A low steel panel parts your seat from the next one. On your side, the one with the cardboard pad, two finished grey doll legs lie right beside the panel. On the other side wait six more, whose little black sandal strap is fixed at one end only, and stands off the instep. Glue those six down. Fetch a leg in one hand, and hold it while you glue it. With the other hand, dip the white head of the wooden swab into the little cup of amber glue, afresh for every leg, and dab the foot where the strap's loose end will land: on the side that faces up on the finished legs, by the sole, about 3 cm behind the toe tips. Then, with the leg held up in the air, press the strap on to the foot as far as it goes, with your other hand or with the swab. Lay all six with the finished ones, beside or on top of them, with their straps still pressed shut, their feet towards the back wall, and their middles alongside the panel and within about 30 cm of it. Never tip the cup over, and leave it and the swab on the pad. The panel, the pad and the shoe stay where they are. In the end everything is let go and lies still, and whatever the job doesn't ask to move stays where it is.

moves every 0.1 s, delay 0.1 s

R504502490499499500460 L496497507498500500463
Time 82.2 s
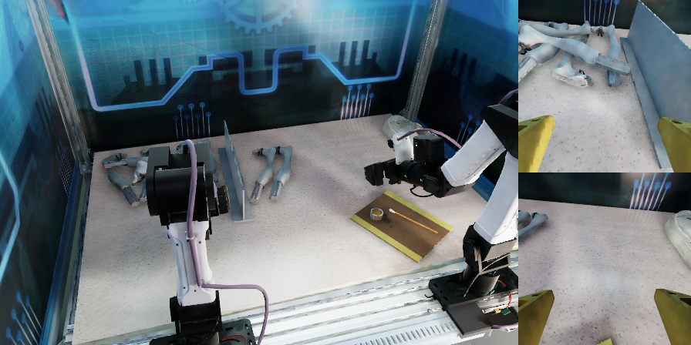C537 R594669485467541585592495538098 L469671449491544589598488516098

R508503480498499499460 L492493514497501500463
R512505470494493497460 L482491524493494497481
R512501467493487495471 L473488532491487494500
R511499464492481495481 L473492534487480491500
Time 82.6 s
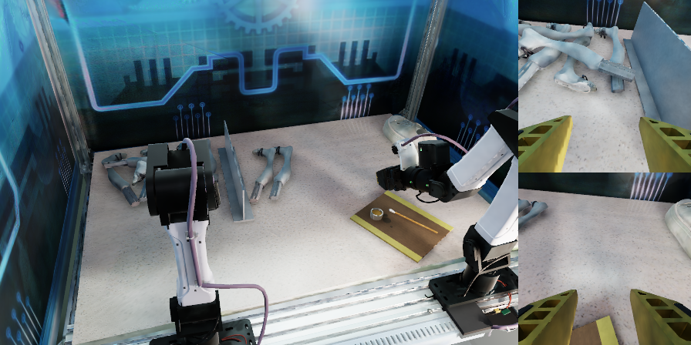C537 R598671479467545583592495539043 L467669454490546588598487518062

R508505456490476494495 L473499531483474488500
R507510449488474495500 L471501527480468487500
R505512444488473497500 L471500523480465488500
R504513441488474500500 L474500520480462490500
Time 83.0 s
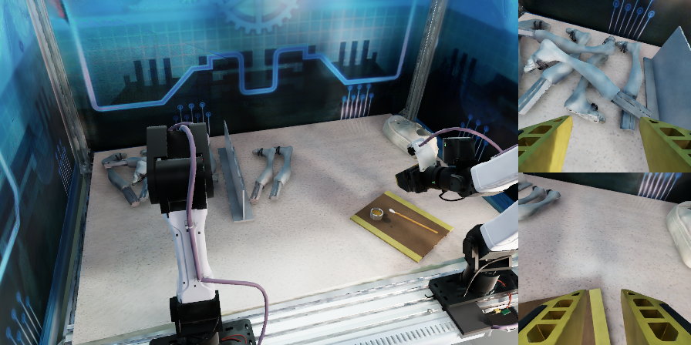C537 R605668471459550576585492552031 L458662468476556579589481541062

R503513439488475503500 L476502516481460492500
R501512438491477506500 L479508512482460495500
R500510438493478509500 L482511508483460498500
R498514443498480511500 L484513503484461502500
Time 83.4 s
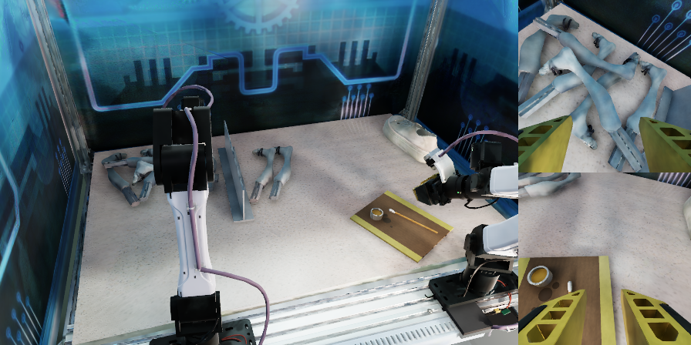C537 R612670457449556566577495564031 L452659481458568560568480570062

R496518448502482512500 L486511501486461504500
R489518461506484510500 L488509496489464506500
R485514475509486508500 L490508492492467507500
R481506487508488507500 L491509490494472507500
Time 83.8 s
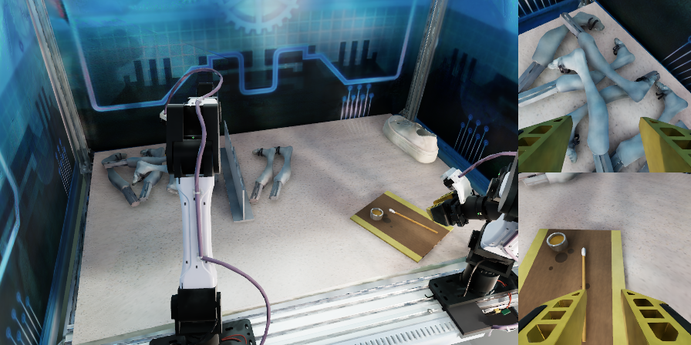C537 R617677445441554561571499570031 L450660489441571538541486590062

R483500494506492506500 L492509492496477507500
R487495499505495505500 L489510496496484505500
R490494499503497505500 L486510500497490504500
R491493498502498506500 L488507497496494504500
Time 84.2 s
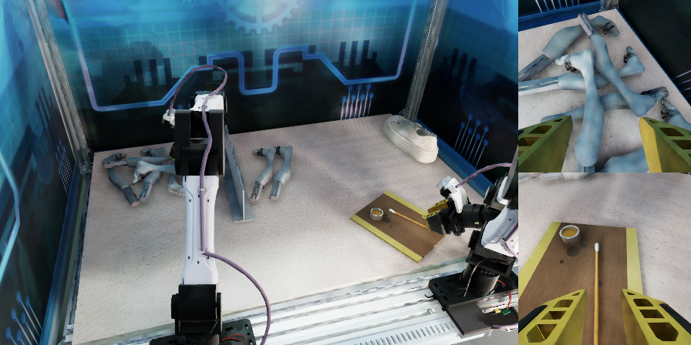C537 R614680443437551558566497575031 L448662493434570527524485596062

R492493498501498506500 L491504494495495504500
R491494497501498507500 L492502492495496504500
R491494497500498507500 L492502492496496504500
R492495497500498506500 L492503491495497504500
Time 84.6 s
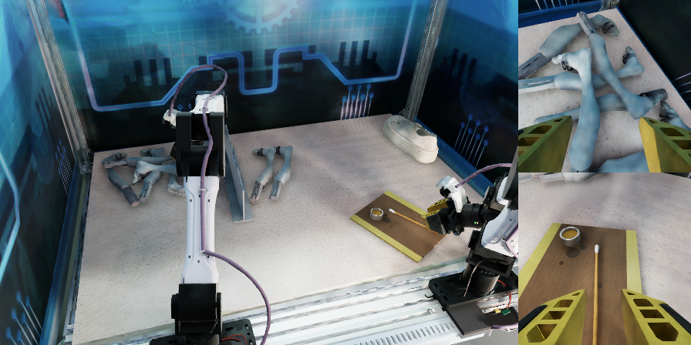C537 R614680444436550559566497575031 L448663494434570527522484596062

R495496498500499504500 L492503491495497505500
R497498498 L493503492495497504500
R498499498 L495503495497498503500
R499500498 L496501497
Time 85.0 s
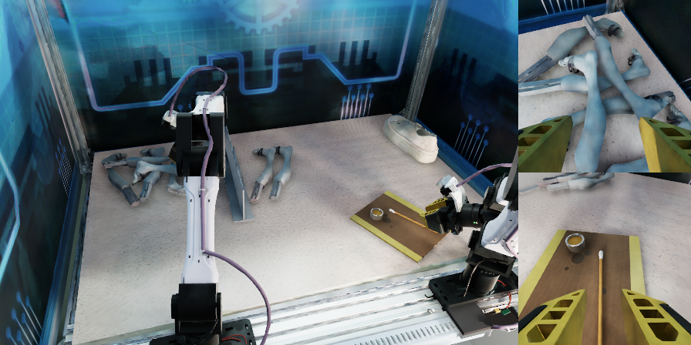C537 R612678444433547558565498576031 L447664492431569523521488597062

L498499499
R500502499
R500502499
R500502499
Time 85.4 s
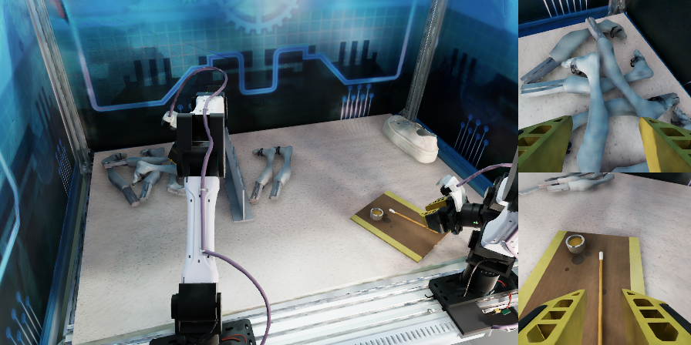C537 R612678444433546558565498576031 L446664492430568522520489597062

R500502499
R500502499
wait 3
R499505501500500500500 L497503504501500499500
R499508503502500499500 L494506507502501499500
R498512504502499499500 L491513508501501498500
R501513508504500498500 L491521508500501497500
R503512509505500498500 L493529509498502497500
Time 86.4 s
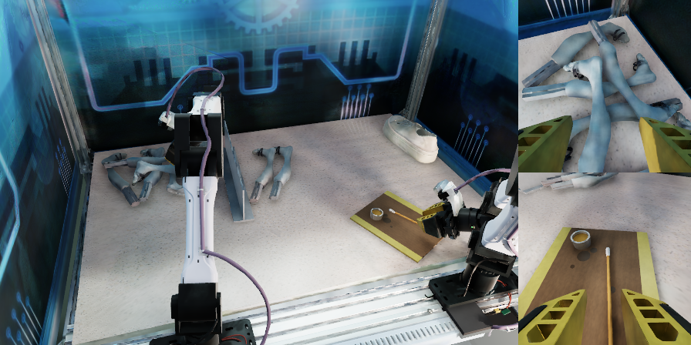C537 R610682442432547556564502577031 L443664491429568521518489598062

R505511510506501497500 L496533509497503497500
R506508510507501496500 L502533509497504497500
R505507509506501497500 L506529509497504497500
R505505508505501496500 L508526508498504497500
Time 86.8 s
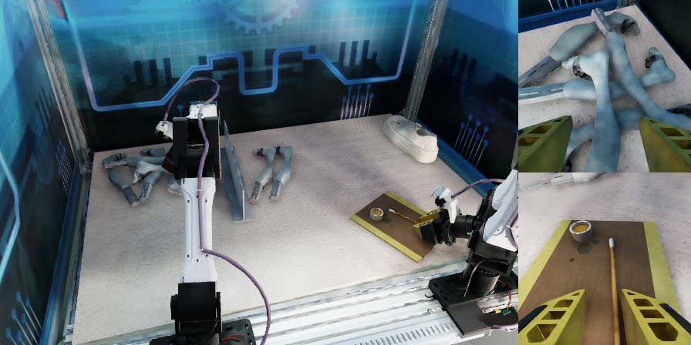C537 R609686441430545555564505577031 L440673491429569516517494598062

R506505506503501496500 L509525508498504497500
R506504505501502495500 L507521505497504498500
R506505504500502495500 L505519502496503498500
R506505504500502495500 L505514502497503498500
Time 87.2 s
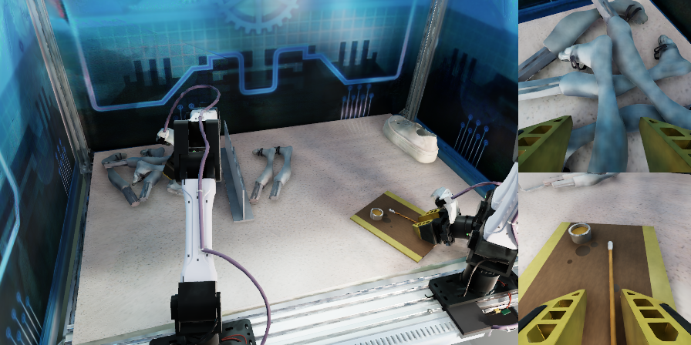C537 R609686442429543556563503577031 L440678491430570514517498598062

R506505504500502495500 L506512503498503498500
R506504503500502496500 L505508504499503499500
R505504502499502496500 L505508504499503499500
R504504501499502497500 L505508503499503498500
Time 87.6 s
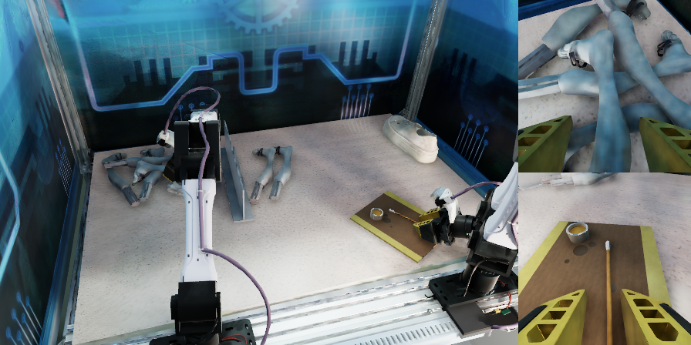C537 R610686443430543557564501577031 L440679490430570513517499599062

R504504501499502497500 L505508503499503498500
R503503501 L505508503499502498500
R503503501 L505508503
R503503500 L505507503
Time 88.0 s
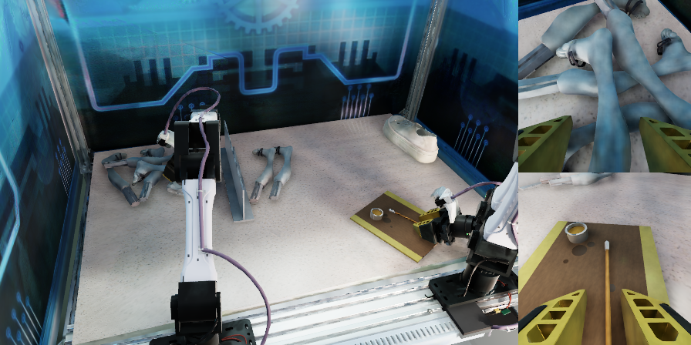C537 R610686443431544557564501577031 L441680490430570513518500598062

R502503500 L504502503
R502503500 L502499503
R502503500 L501499502
R502503500 L501498502
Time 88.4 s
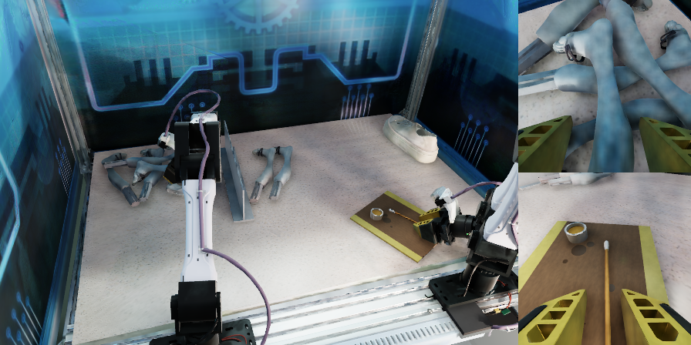C537 R610686443431544557564501577031 L441682490431571513519500598062

R502503500 L501498502
R502503500 L500498502
R502503500 L500498502
R502503500
R502503500
